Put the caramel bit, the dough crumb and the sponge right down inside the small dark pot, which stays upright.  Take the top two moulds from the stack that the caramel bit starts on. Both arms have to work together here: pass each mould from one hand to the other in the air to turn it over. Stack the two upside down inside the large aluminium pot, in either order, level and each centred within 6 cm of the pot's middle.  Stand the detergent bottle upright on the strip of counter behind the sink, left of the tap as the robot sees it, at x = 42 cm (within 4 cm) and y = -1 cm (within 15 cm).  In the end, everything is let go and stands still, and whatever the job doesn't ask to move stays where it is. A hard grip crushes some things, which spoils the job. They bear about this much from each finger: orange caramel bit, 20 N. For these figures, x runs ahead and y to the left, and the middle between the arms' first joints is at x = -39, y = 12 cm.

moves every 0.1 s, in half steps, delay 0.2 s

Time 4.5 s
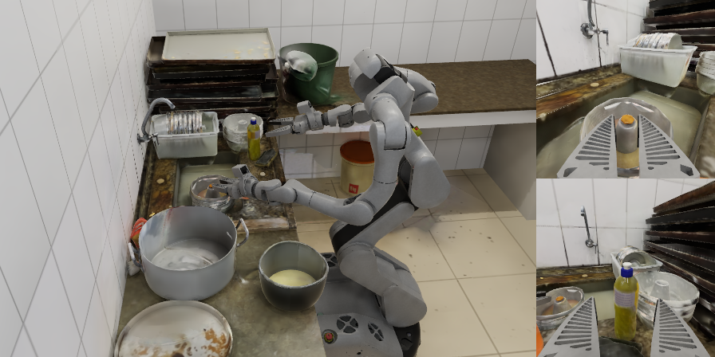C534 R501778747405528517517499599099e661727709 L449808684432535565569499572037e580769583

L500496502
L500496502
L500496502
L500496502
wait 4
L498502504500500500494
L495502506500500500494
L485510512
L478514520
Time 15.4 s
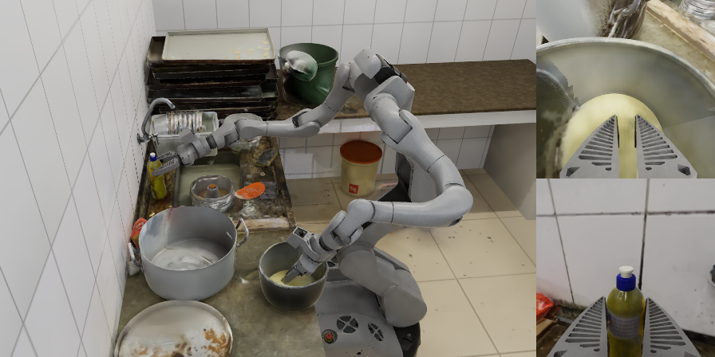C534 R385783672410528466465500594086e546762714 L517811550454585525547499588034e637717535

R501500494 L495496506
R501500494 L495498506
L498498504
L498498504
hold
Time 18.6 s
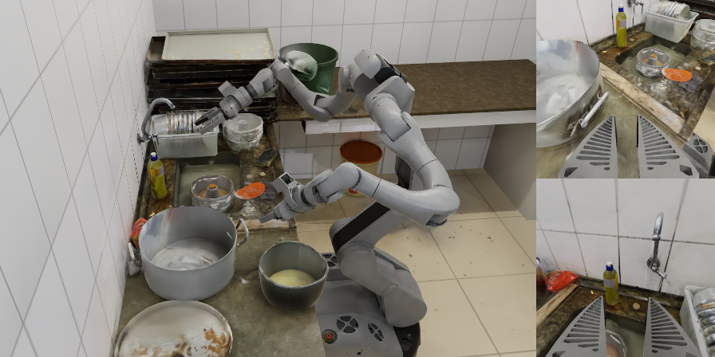C534 R432754709419549467463502593070e560758746 L499776589447571547566499575035e624714530

R513498528506502497500 L476498534502502504500
R505506511e517478532 L470504553
R503504506e520476536 L463502562504502504500
R501504508 L462502558
R504506504 L460502558
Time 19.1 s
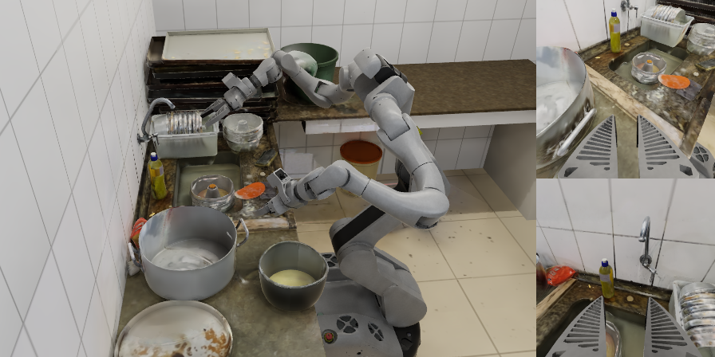C534 R436751716421552469464500593070e561750757 L494778600447569550567498574035e616715528

R504504500e517480526 L456498556499500506500
R502504500e522470537 L454496555501500508500
R499504506 L454496555501500506500
L454496555
Re521468532 L448488553501500508500
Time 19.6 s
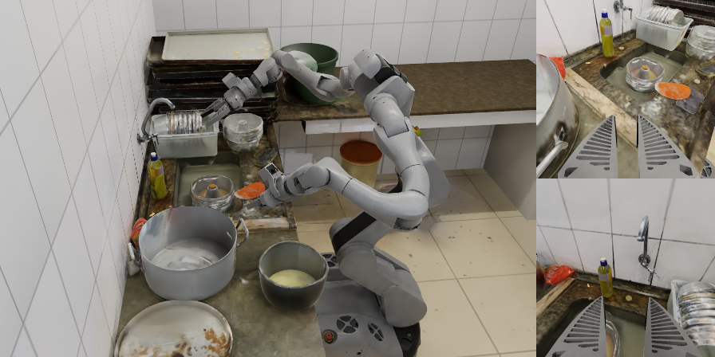C534 R436752717421553470464499593070e565745763 L487784618448568552568497573035e599717528

Re524460539 L448488555501500508500e436552519
R500500504 L452496557501500506500e435558525
L453496559
R498496498 L455498560
R498496500e517468526 L455502560502500504500
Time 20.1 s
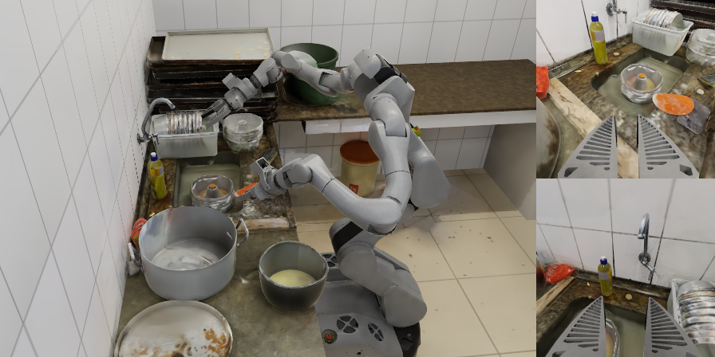C534 R436752716421553470464499593070e567742767 L478786632446566553569499573035e585726531

Re517468526 L457504562503502506500
L461508560505500507500
L461508562505500507500
L461512560507500507500e464524532
L461512560509500509500e471524531
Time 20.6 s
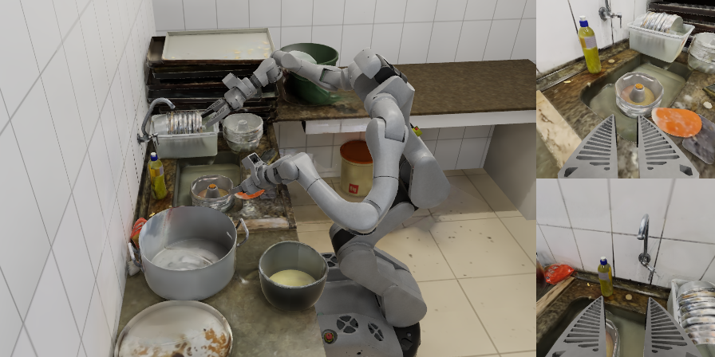C534 R436752716421553470464499593070e569738769 L469789648444563554569500572035e572737540

Re509482513 L462518556509498509500
Re509482513 L465522561511500509500
L467524561511500511500
L468528559513500511500
L470530559513500511500
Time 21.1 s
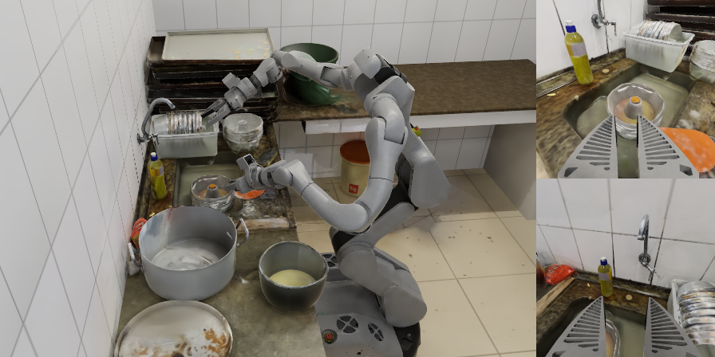C534 R436752716421553470464499593070e570736771 L461795663440554558570500572035e566744548

L472532553513498509500
L482520536510500505500
L487518529508500505500
L483516530505500507500
L487518531506500505500
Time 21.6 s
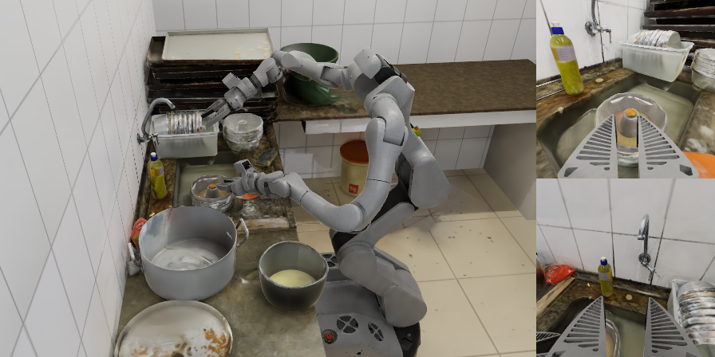C534 R436752716421553470464499593070e570736771 L454802675435542563570500572035e565751557

L487512525506500505500e501520528
L488510519506500505500e503518524
L494512517
L495510513504498500500
L495506512
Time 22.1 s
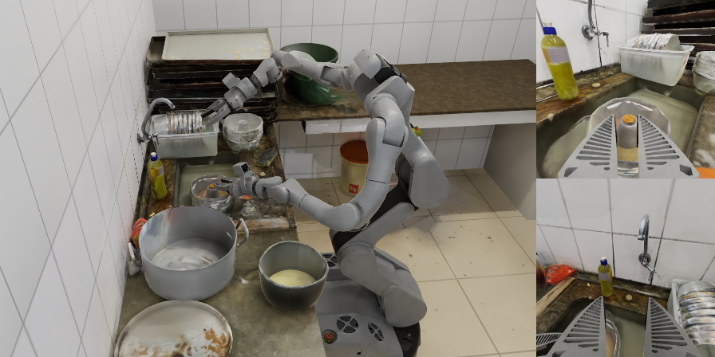C534 R436752716421553470464499593070e570736771 L451805681433537565570500572035e564755562

L497508510502500502500
L495508510
L495506510
L495504510502500500500
L495500506
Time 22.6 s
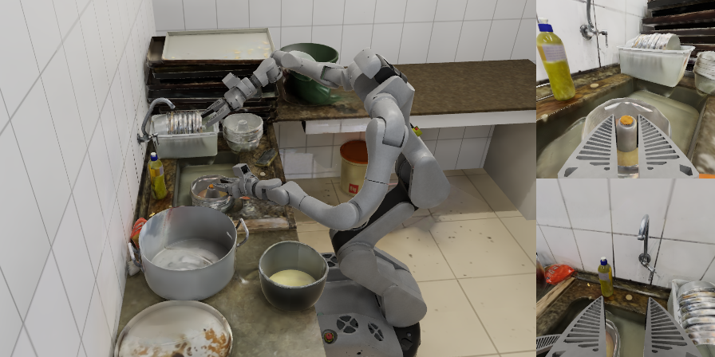C534 R436752716421553470464499593070e570736771 L450807683433535565570500572035e564756565

hold
hold
hold
L498500502500500502496
L496502504
L487510513
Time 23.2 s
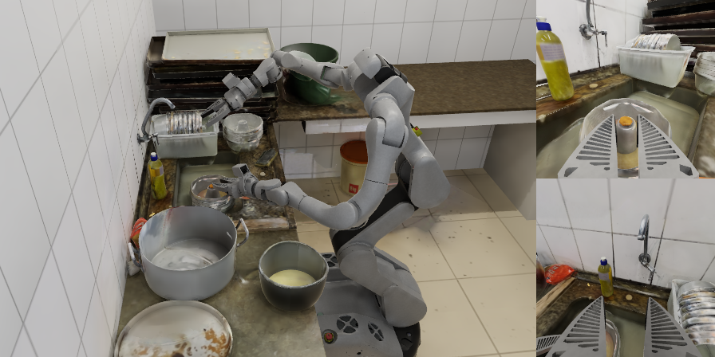C534 R436752716421553470464499593070e570736771 L449807684433534565570500572034e563757566

L480516520
L478512520
L482508516
L487506513
L491508509
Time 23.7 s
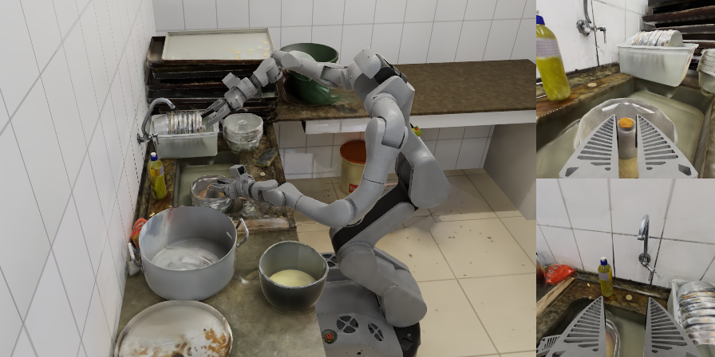C534 R436752716421553470464499593070e570736771 L446810688433534565570500572031e560757570

L493508505
L495510506
L495510506
L496508504
L498506502
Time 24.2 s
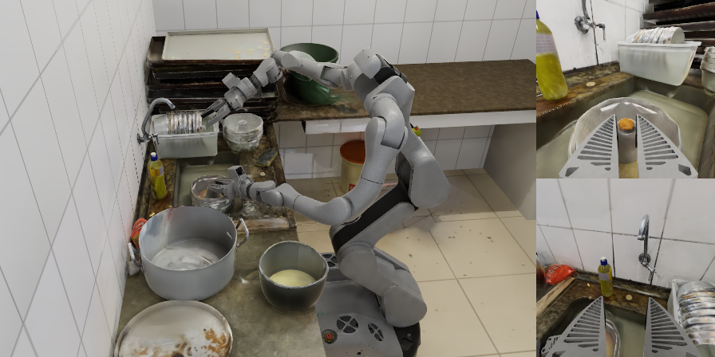C534 R436752716421553470464499593070e570736771 L444812689433534565570500572031e559757573

L498506500
L500504500
hold
hold
hold
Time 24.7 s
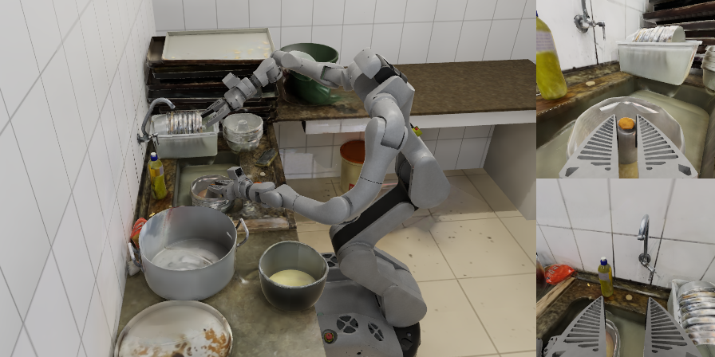C534 R436752716421553470464499593070e570736771 L444813690432534565570500572031e558757574

hold
hold
hold
hold
L500502500500500498492
L500502500500500498492
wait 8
L500498500
L500494500
L500480500
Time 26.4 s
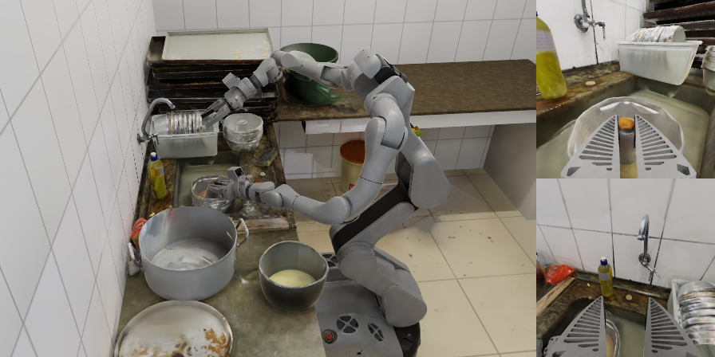C534 R436752716421553470464499593070e570736771 L444813690433534565570499572025e558757574

L500468498
L496472496
L494486497
L494494497
L494494497
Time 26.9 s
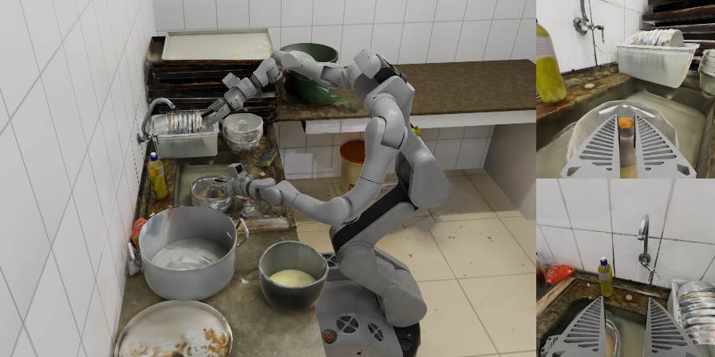C534 R436752716421553470464499593070e570736771 L445810690433535566570499571025e558757573

L496494498
L496492498
L496492500
L498496498
hold
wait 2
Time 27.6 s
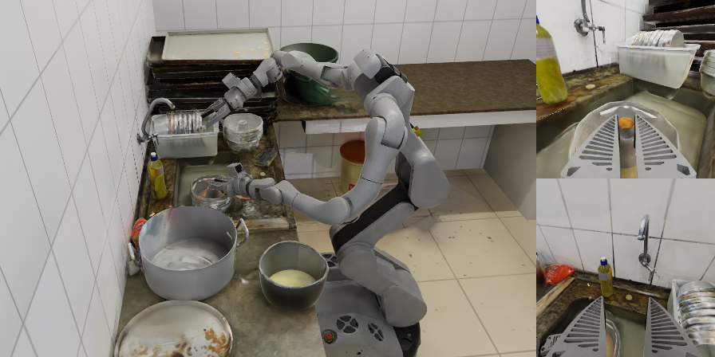C534 R436752716421553470464499593070e570736771 L444810689433535565570499572025e559756571

hold
L505490488498500500500
L513482475496502498500
L525480458491504491500
L532476447489504489500
L532470443489504491500
L532470441487504491500
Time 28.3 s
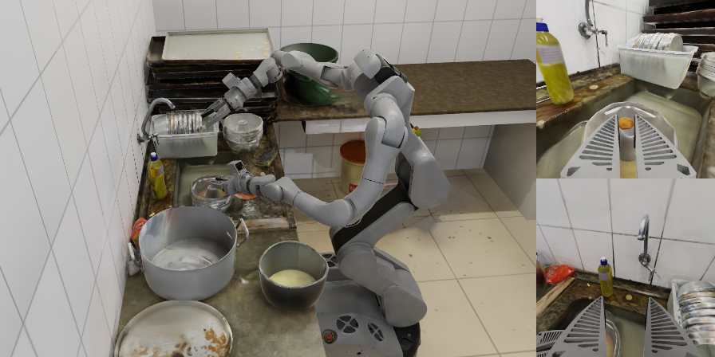C534 R436752716421553470464499593070e570736771 L447803683435540565571499571025e560753564

L532472441487504491500
L530470443487504491500
L532472441489504491500
L530472441489504493500e518478464
L534478441489502493500e521482468
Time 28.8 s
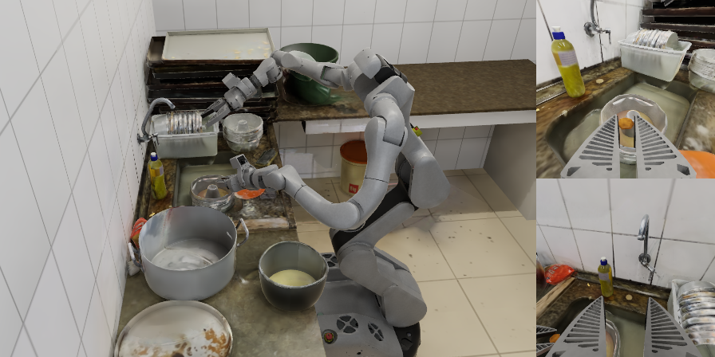C534 R436752716421553470464499593070e570736771 L455794668441550563573499569025e563746552

L542484444491502491500
L539488440493500491500
L537490438493500491500
L541496438493498493500
L541496436493498493500
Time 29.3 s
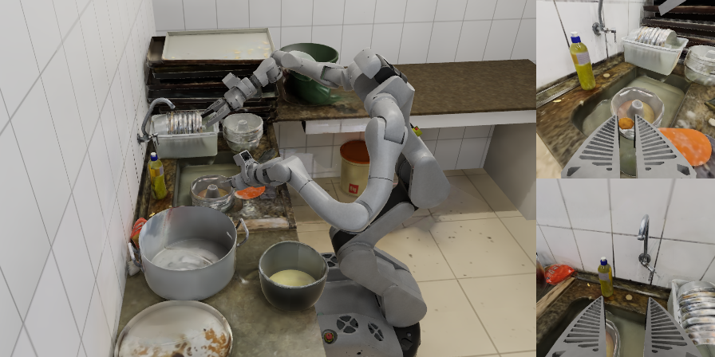C534 R436752716421553470464499593070e570736771 L462786653444557560573499568025e569739543

L543502436495498493500
L541502434494496495500
L545504436497496494500
L545504438497496494500
L545504438497496494500
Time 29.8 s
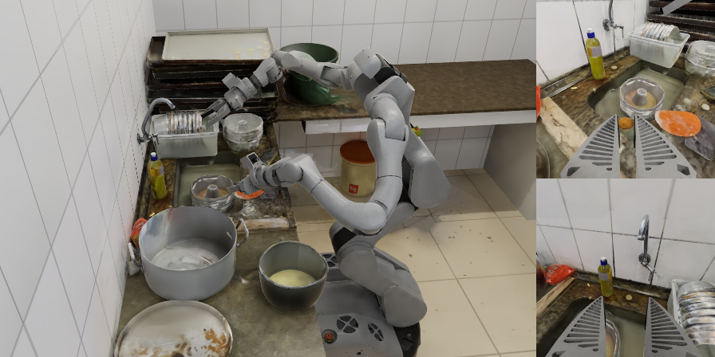C534 R436752716421553470464499593070e570736771 L470782637444561556571500571025e580732535

L545502440497498494500
L545504440497498494500
L545504440497496494500
L548508443497496492500
L550510445497498492500
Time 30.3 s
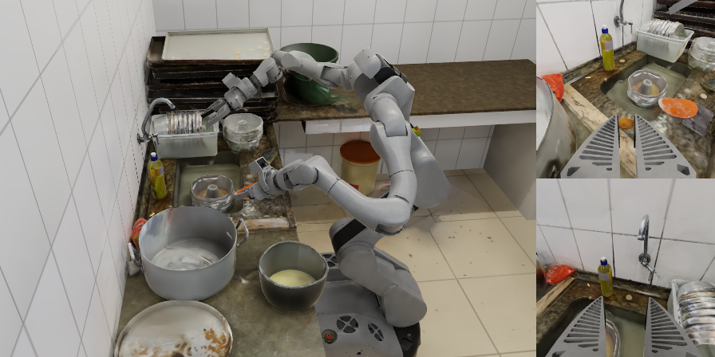C534 R436752716421553470464499593070e570736771 L478778620443563552567500574025e595722529

L550510443497498492500
L549512441497496492500
L549514439497494492500
L549510439499496492500
L549510441499496492500
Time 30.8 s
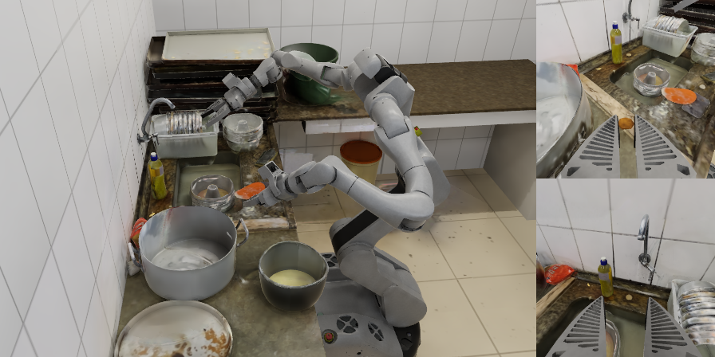C534 R436752716421553470464499593070e570736771 L487774604442566549565500576025e610716528

L547510439497494492500
L545508438497494490500e550480505
L543508438497494490500e546474505
L543514436497494490500
L541514434497494492500
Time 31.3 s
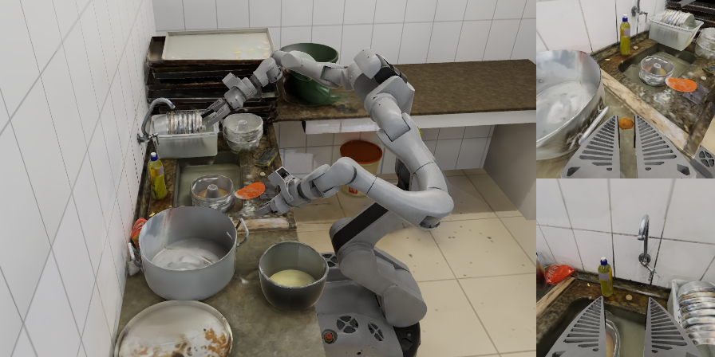C534 R436752716421553470464499593070e570736771 L495772590443569545562500578025e623715530

L541514432497492490500
L541514434495492489500
L539516432495490489500
L539516432495490489500e532468505
L540516430495492489500e528464505
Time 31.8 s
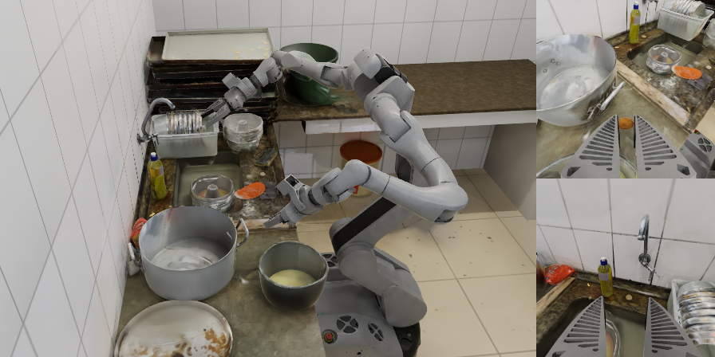C534 R436752716421553470464499593070e570736771 L504773573445574539557499582025e632710532

L543518436495494487500
L537520440495492489500
L534524443495492491500
L530530449495492491500
L525534458495494491500
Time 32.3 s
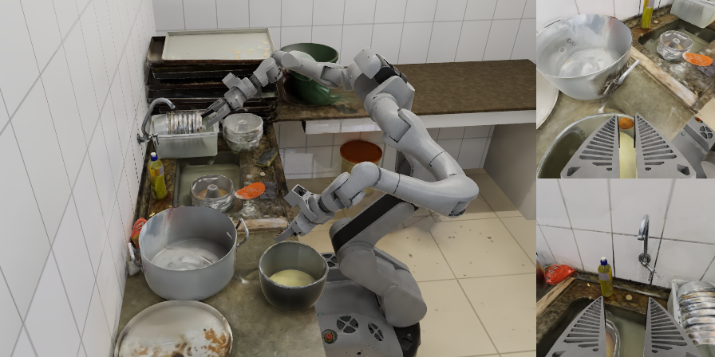C534 R436752716421553470464499593070e570736771 L513776557449580532552499585025e638704533

L518542468497496494500
L515548475497496494500
L510556483496496496500e496494498
L505560490498498496500e492496495
L504568502
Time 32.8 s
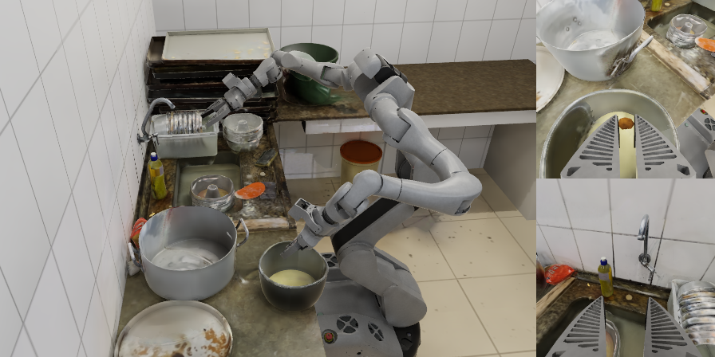C534 R436752716421553470464499593070e570736771 L516784550451583527549500587025e639703533

L500566504498500498500
L498542498
L496532498
L496538498
L496536496
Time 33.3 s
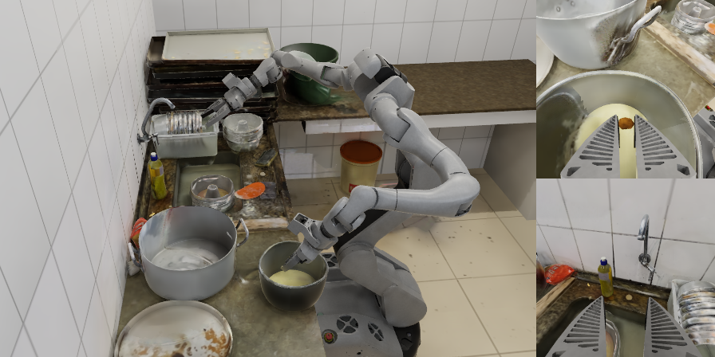C534 R436752716421553470464499593070e570736771 L517799551453584527549499587025e637704532

L496528496
L496522496498500498500
L498520496
L498516496
L498514496
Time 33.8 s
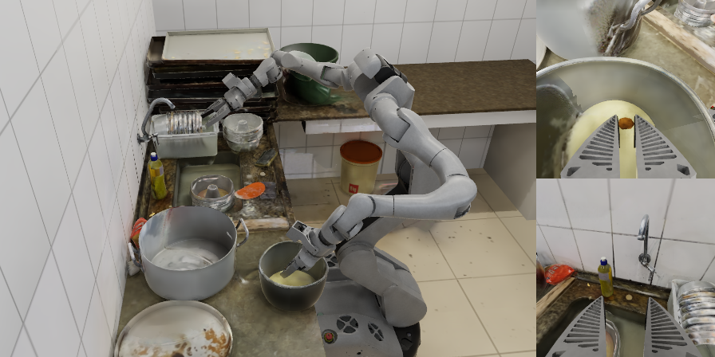C534 R436752716421553470464500593070e570736771 L516807551454585527549499587025e635706532

L498512496
L498512496
L498512496
L498510496
L500506496498500500511
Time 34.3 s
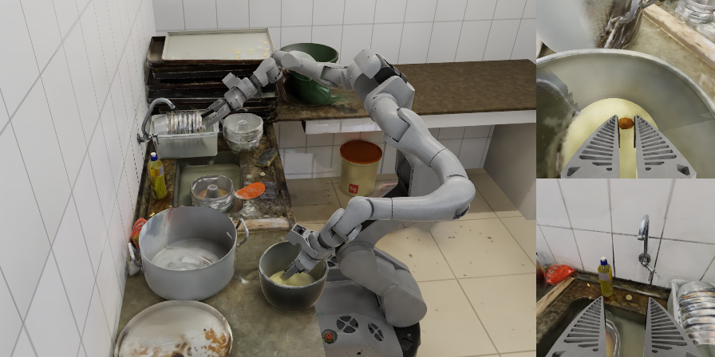C534 R436752716421553470464500593070e570736771 L516810552454585527549499587025e634706532

L500504496498500500511
L500502496498500500508
L500502496
L500502496
L502504496
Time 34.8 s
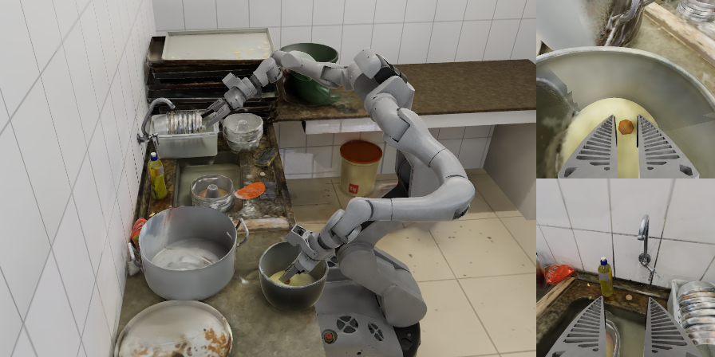C534 R436752716421553470464500593070e570736771 L516810552454585526549499587035e634707531

L502502498
hold
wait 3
L505456494
L509408489
L518402502
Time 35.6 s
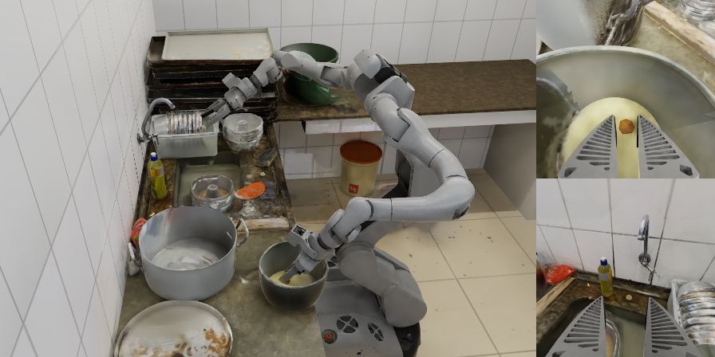C534 R436752716421553470464500593070e570736771 L516808551454585525549500587035e634706532

L519412510504502498500
L514424522506504501500
L511436529506504503500
L508448539506506505500
L503454545506506505500
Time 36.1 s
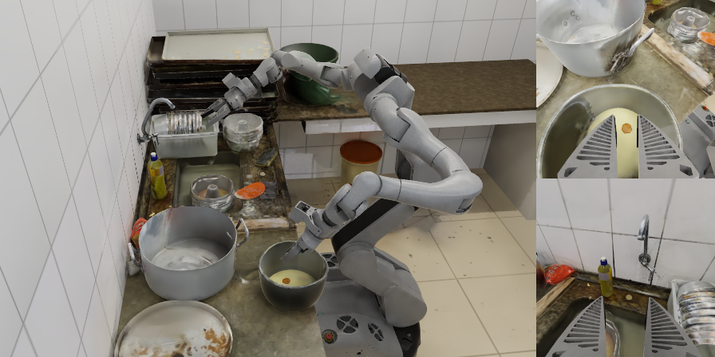C534 R436752716421553470464500593070e570736771 L518783552452584527550500587035e639702533

L498466556505508507500
L495476564507510509500
L495486570509512509500
L490490575509512511500
L488490577507512511500
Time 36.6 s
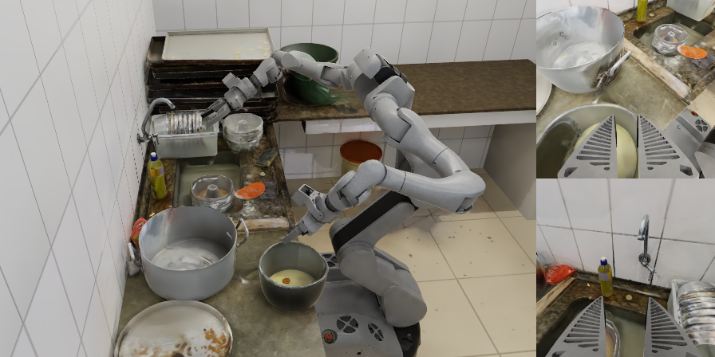C534 R436752716421553470464500593070e570736771 L518776565450579535556499583035e642703535

L488488577507512511500e502508502
L490490577507512511500
L492496578507512509500
L492498578505512507500
L488496577505512507500
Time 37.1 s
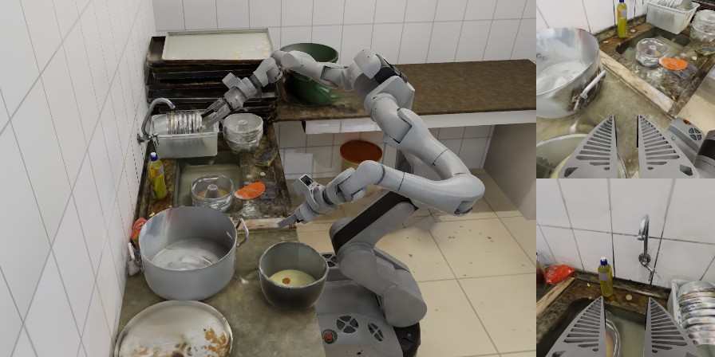C534 R436752716421553470464500593070e570736771 L515775582448574543563499577035e642706535

L488498579504514504500
L488498577502514504500
L488502575500514504508
L488504575500512502508
L488506575500512500505
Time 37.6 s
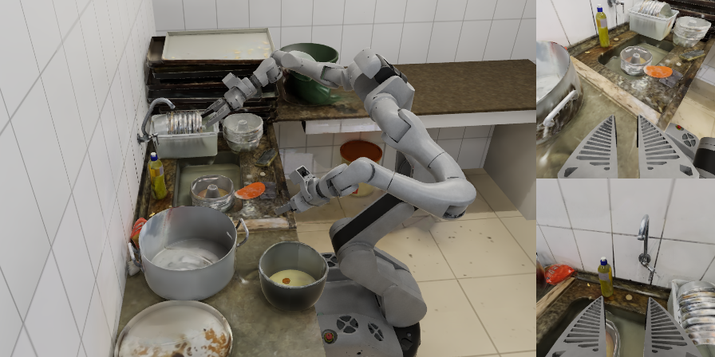C534 R436752716421553470464500593070e570736771 L513777602451571551571500570038e633708532

L488506571498514500500
L489506569498514500500
L485506569498512502500
L482504571500512502500
L482504571500512502500e410464492
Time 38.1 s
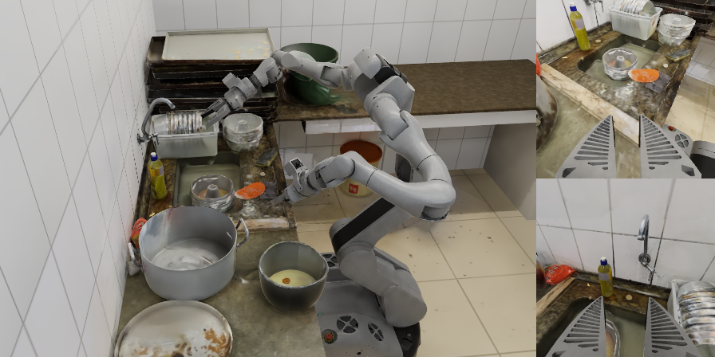C534 R436752716421553470464500593070e570736771 L511780621457572555578499562042e615704527

L480502570498512502500e401444500
L473492567497512506500
L465490563497512508507
L458482570497514510507e409614504
L458480588499516510505e393648519
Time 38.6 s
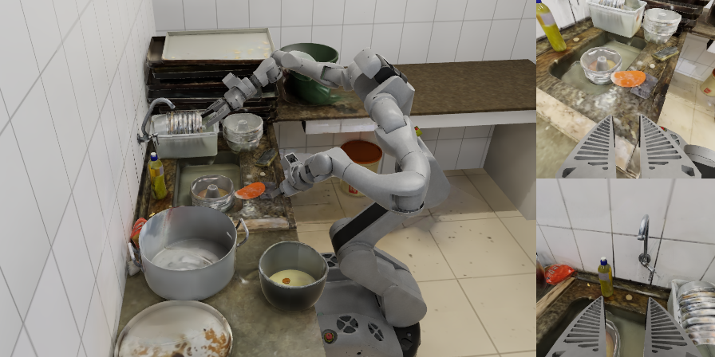C534 R436752716421553470464500593070e570736771 L512786636464573558583496556043e594699527

L458476608499520510500e376638535
L460472610501520510500e375598545
L456474588501514510500
L472492573501512506500
L480500574500512502500e421520544
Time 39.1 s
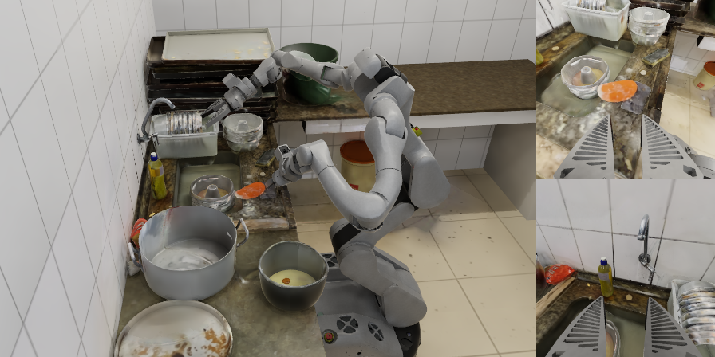C534 R436752716421553470464500593070e570736771 L506787656470573561589499545048e571722533

L484506573500510500500e421508544
L476500570500510502500
L480506570502510502500
L486512573502510500500
L488516573500510500500e439492548
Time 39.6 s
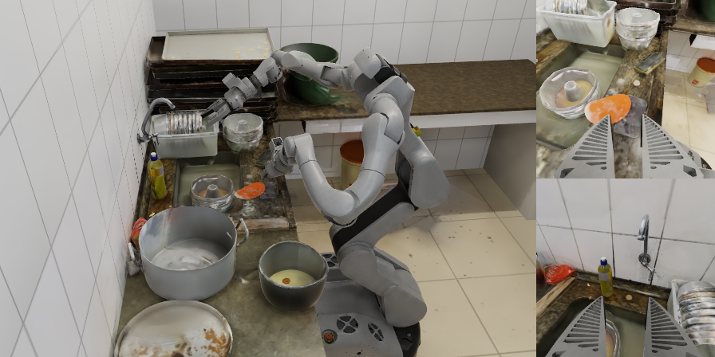C534 R436752716421553470464500593070e570736771 L503791674476574563593500536048e553728545

L486516573500510500500e439482548
L476510570502508502500
L480516570502508502500
L488522571502508500500
L489520569502508500500
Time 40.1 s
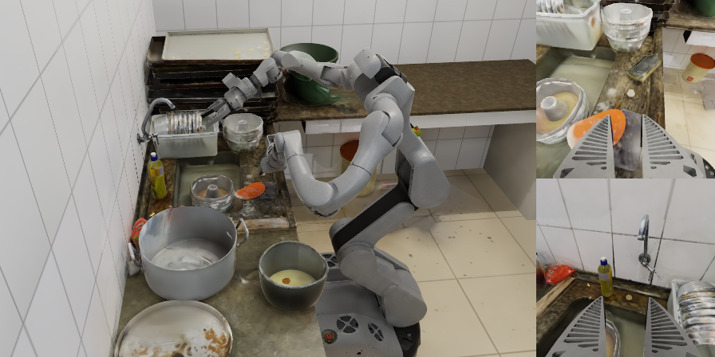C534 R436752716421553470464500593070e570736771 L501798691481575564596500528048e540728558

L493510546502506500500e470484533
L494506540502504500500e475482528
L488506537502504500500
L492508537
L493506531502504500500
